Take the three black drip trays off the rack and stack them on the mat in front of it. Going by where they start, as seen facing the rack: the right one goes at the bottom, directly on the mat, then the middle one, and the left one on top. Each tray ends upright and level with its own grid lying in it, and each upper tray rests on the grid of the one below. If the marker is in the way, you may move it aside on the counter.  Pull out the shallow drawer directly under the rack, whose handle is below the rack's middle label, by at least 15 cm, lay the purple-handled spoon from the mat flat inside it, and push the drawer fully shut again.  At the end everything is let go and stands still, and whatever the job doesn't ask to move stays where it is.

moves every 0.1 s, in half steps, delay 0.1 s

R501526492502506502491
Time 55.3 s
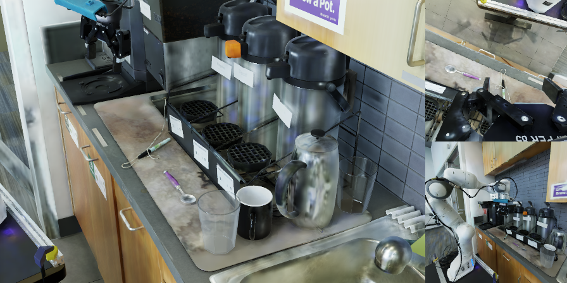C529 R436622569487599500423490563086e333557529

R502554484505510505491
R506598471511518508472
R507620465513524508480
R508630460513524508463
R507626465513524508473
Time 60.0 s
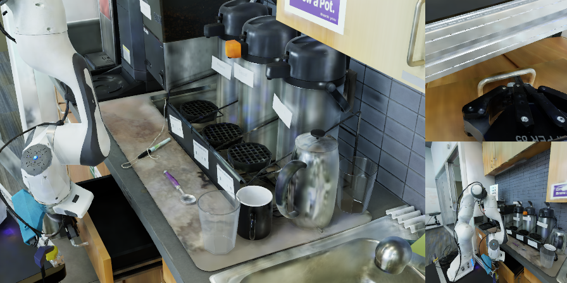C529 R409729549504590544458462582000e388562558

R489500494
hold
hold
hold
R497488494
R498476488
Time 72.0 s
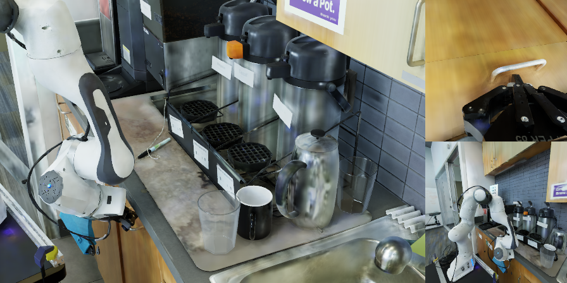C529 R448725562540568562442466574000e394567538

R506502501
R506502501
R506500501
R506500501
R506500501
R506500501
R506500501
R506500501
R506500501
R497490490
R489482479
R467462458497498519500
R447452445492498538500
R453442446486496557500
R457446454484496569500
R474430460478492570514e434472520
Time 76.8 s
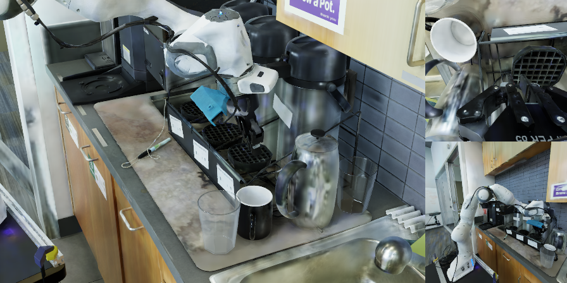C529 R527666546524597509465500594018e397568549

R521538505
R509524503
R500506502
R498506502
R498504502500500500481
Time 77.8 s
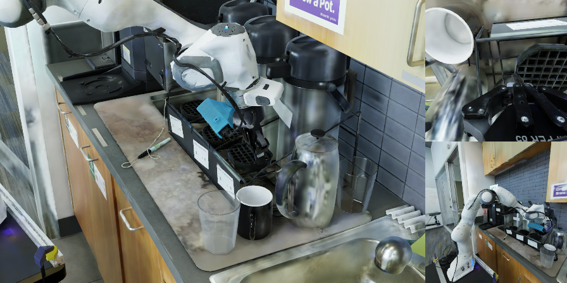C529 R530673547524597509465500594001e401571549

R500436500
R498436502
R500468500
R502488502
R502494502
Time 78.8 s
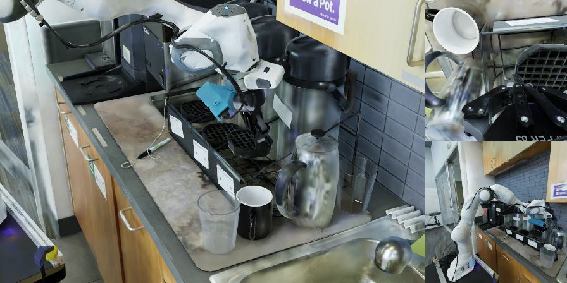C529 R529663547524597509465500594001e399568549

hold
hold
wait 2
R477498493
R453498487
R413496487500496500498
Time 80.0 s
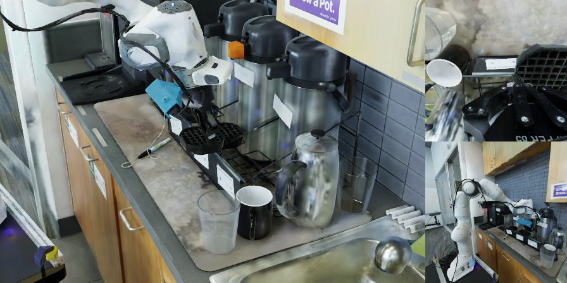C529 R498661550523597511458500591001e373556549

R405522543500492498498
R426542544500492498498
R465568538
R489576534502496500498
R501580532
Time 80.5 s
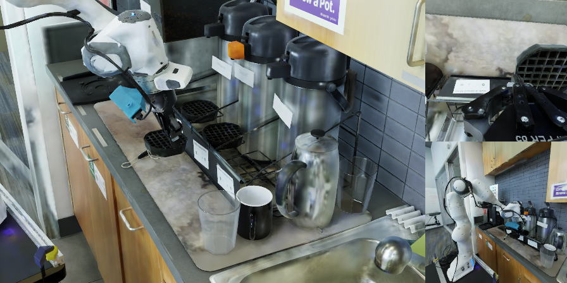C529 R477673562522597512451500587001e362553551

R501580532
R498576525500498498498
R498576516
R503556506
R504534501
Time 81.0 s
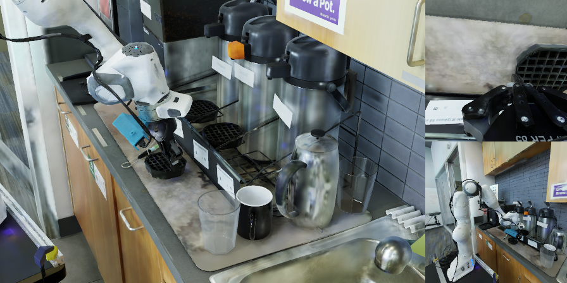C529 R477692567521597512450500587001e373556553

R504508501
R504502501
R504502501502498498518
R504502501502498498518
R502502500500500500516
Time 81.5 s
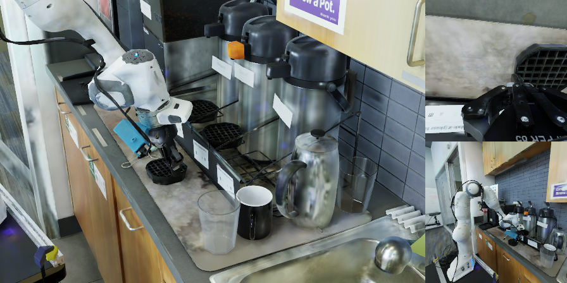C529 R477694567522597513450500586006e376557553

R502502500500500500508
hold
hold
hold
hold
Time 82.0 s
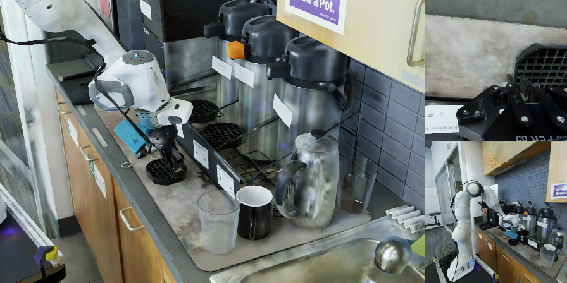C529 R477694567522597513450500586019e376556553

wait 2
R500482500
R500464500
R498422514502506498500
R498394529503514493500
R505386548505516491500
R510396555505516491500
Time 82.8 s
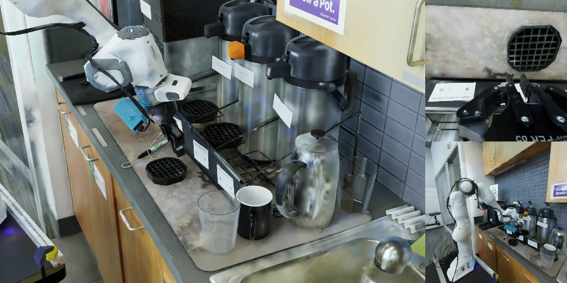C529 R479677572528595514455500589019e366554553

R543432568503516491500
R565456581503514491500
R582488585503512493500
R585498578501510494500
R561498555499508496500
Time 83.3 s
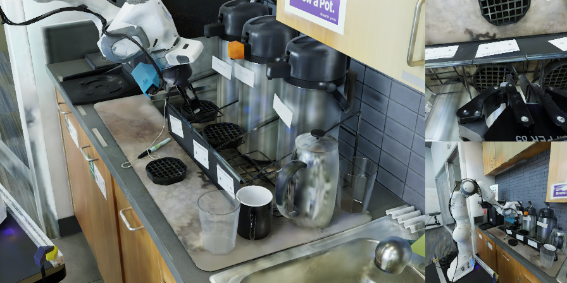C529 R493663591537592514467499594019e367554555

R538498537500506498500
R511496508
hold
hold
hold
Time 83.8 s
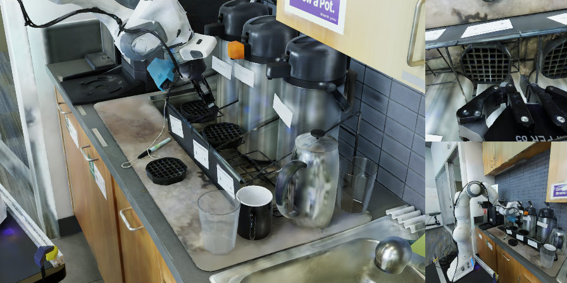C529 R500663598539591513470500595019e375556557

R504512501
R510524502500498500500
R523544505
R529552506500496498500
R519540505
R507524503
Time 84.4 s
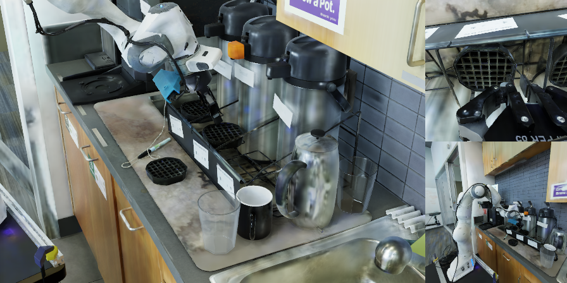C529 R504672599539591513468500595019e382559557

R498510500
R498510500
R498510500500500502480
R498510500500500502480
R498510500500498502482
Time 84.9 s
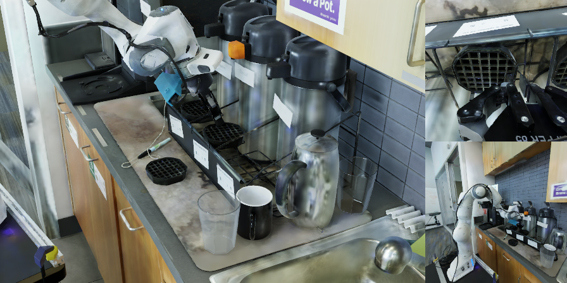C529 R505672599539591513468500595012e383560558

R496510503500498502492
R496484501
R496458501
R498440500
R502440500
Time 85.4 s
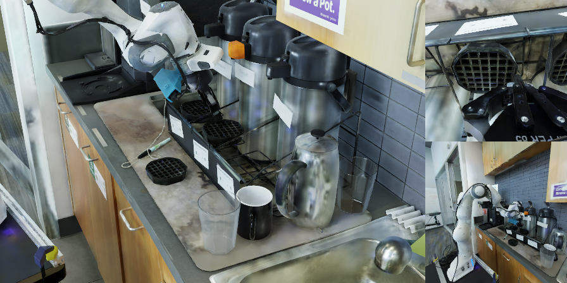C529 R504668599538591513467500595001e382559557

R500474500
R502492500
hold
R502496500
R502496500
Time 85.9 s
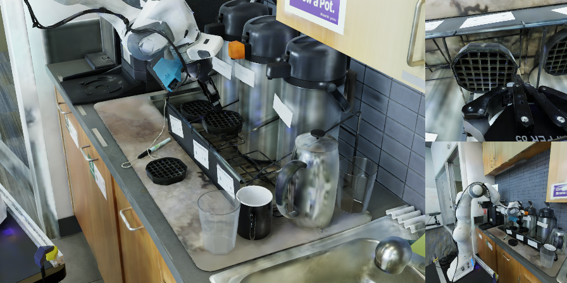C529 R504663599538591513467500594001e377557557

R502496500
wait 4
R476498489
R454496479
R414494465500494500498
R393496460500490500498
R377498460500488500498
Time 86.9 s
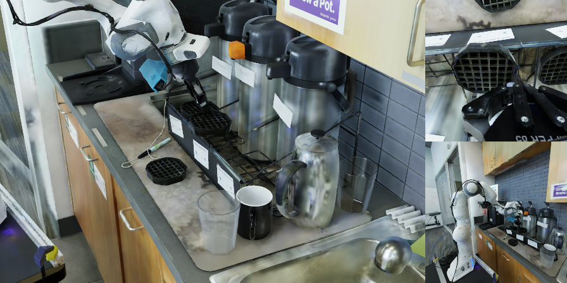C529 R492662594537592514464500593001e367554556

R375500466500486498498
R389514477502486498498
R404528482502486500498
R453548497502490500498
R491556509502494500498
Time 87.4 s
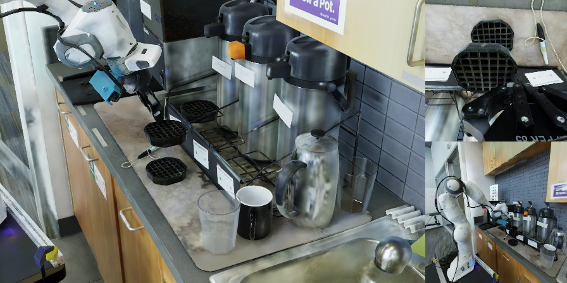C529 R464666587536592519453500588001e343552552

R510548513
R507532509
R503504506
hold
hold
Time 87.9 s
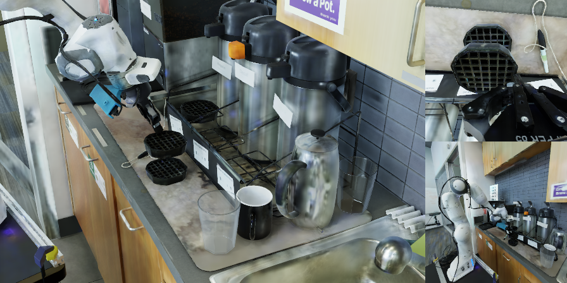C529 R464674589535591520451500587001e350552553

hold
R500518500500498500498
R500534500
R500560500500496500498
R498572502
R500556502
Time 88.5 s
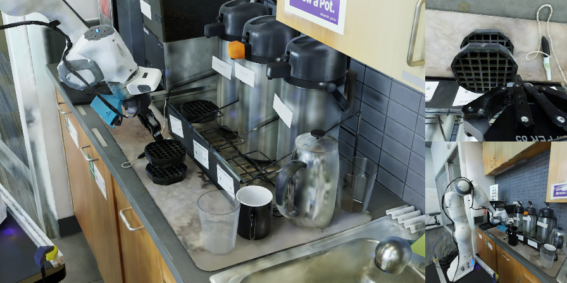C529 R464683589534592521449499586001e357552554

R502532502
R504506501
R500502500
R502500502500498500518
R500500502500498500518
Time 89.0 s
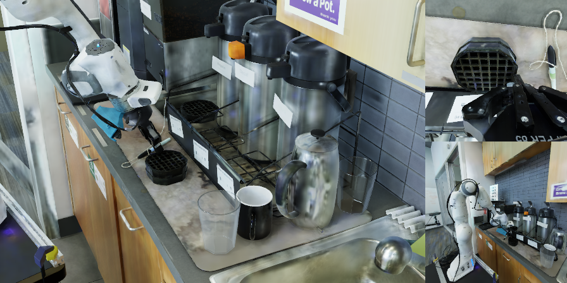C529 R464689589535591521449500586001e364554557

R500500500500500500516
R498500500500500500508
hold
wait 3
R500482502
R500462502
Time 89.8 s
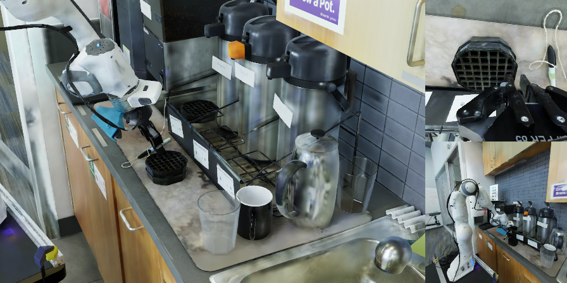C529 R464689589535591521449500586019e363553556

R492426529
R488404554
R497402585
R510416592
R540454603498504502500
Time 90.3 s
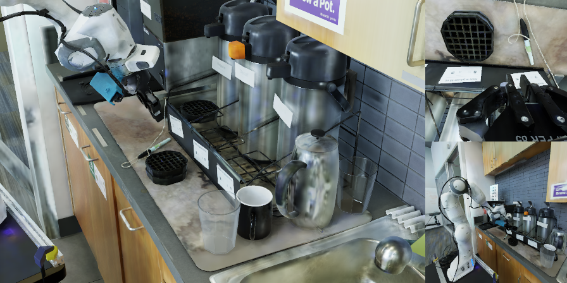C529 R463668603535591522448500586019e350552554

R561478608
R573500608
R574498602
R549496571
R531498546
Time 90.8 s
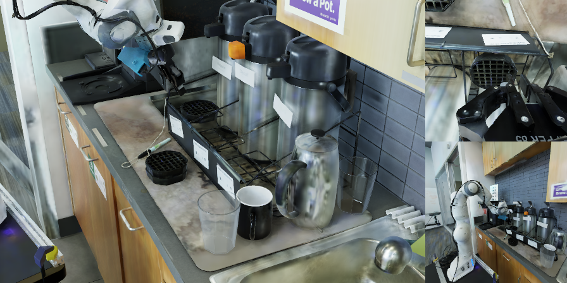C529 R478663630535591521450500586019e365554561

R512500514
R503500506
hold
hold
R507512503
R513526506
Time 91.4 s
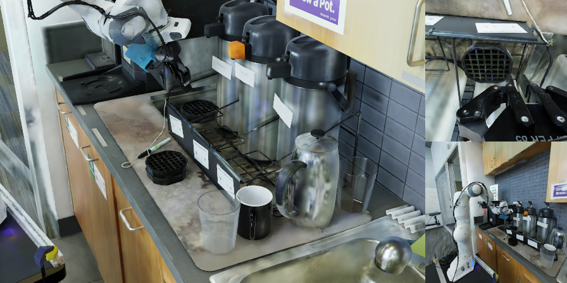C529 R481663634535591520450500586019e371556562

R524546511
R530554512502498500500
R519542507
R509526505
R496512499
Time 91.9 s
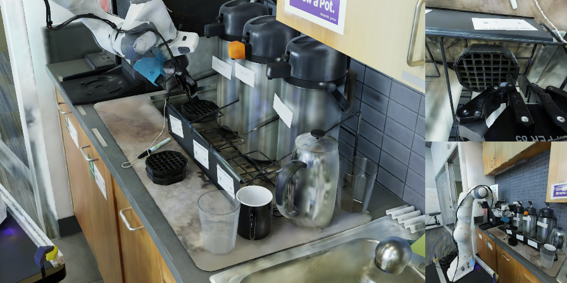C529 R486673635535591521449499586019e381559563

R496510499
R496512499498500500480
R496512499498500500480
R496512501500500502482
R494512499500500502492
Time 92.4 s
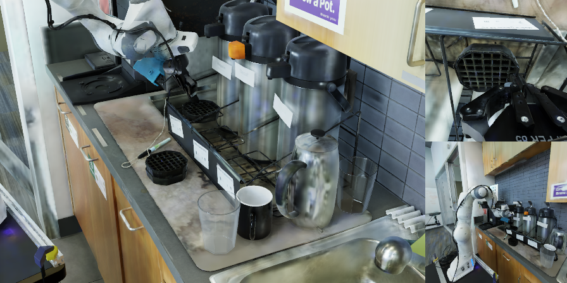C529 R486673636536591521449500586001e380559563

R497486496
R497460496
R497442496
R500438500
R500472502
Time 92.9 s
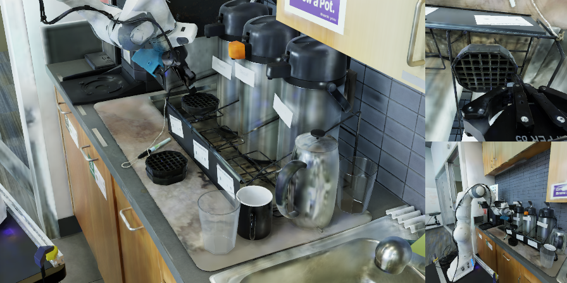C529 R485665635535591521449500586001e376558563

R504492501
hold
R504494501
R502492502
R502492502
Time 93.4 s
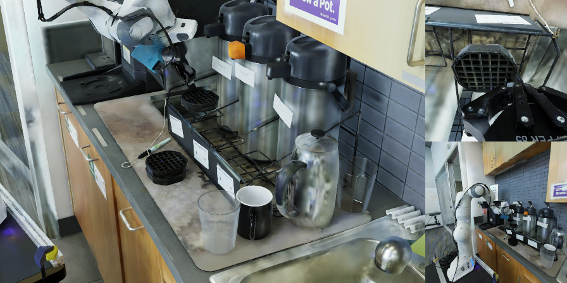C529 R485664635535591521449500586001e375557562

R502496500
hold
hold
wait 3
R478498485
R455496469
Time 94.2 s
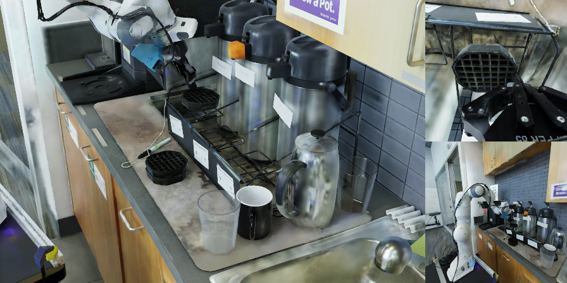C529 R485663635535591521449500586001e373556562

R427494432
R415496410
R424498384
R435498380
R447502381
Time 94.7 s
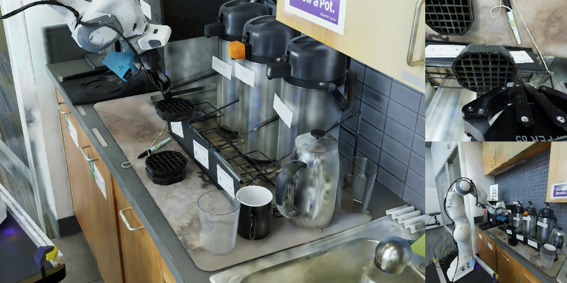C529 R467662613535591520449501586001e352552557

R450508384
R483524414
R513536441
R529536475
R522522484
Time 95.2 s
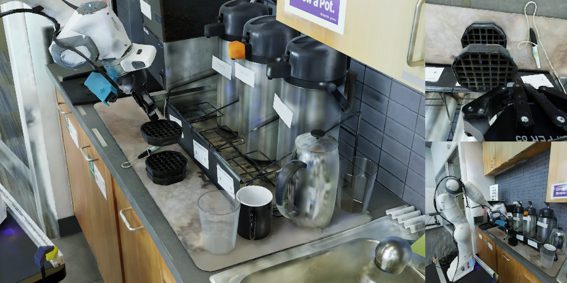C529 R462667590535591520449500586001e342552552

R506502499
hold
hold
hold
hold
R500518500
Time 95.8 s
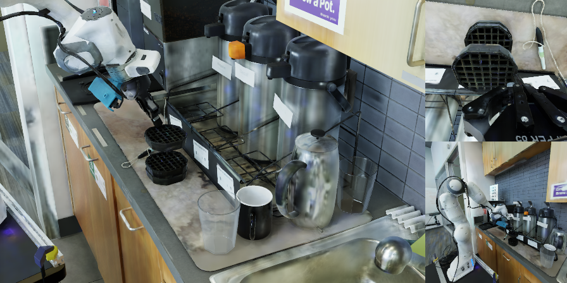C529 R464669589535591521449500586001e346552552

R500534498
R502560498
R504572499
R504558501
R504534501
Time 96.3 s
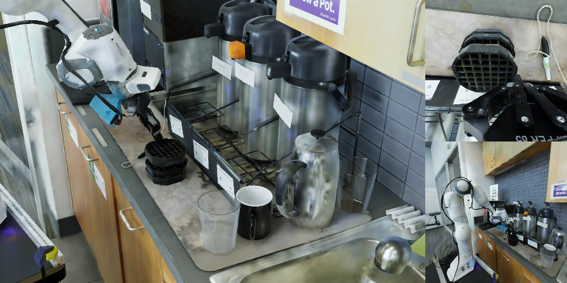C529 R464681588535591521449500586001e355552553

R502506502
hold
R502502500500502500518
R500502500500502502518
R500502500500500500516
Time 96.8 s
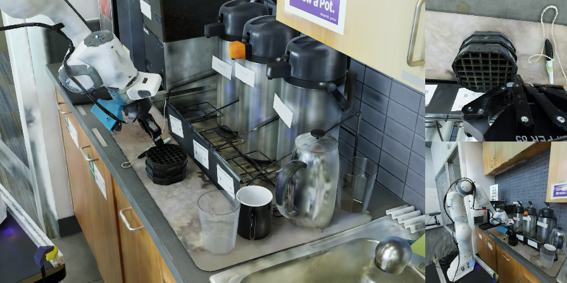C529 R464684589535591521449500586006e359553554

R502500500500500500508
hold
hold
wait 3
R500484500
R498468500
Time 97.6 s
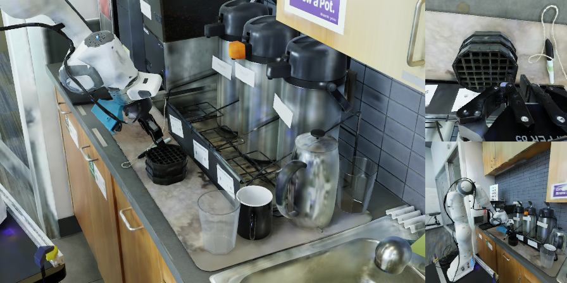C529 R465684589535591521450500586019e358553554

R487440494497500505515
R478424485494500511515
R468418475490500516536
R465422473491500518527
R466432475490500516540
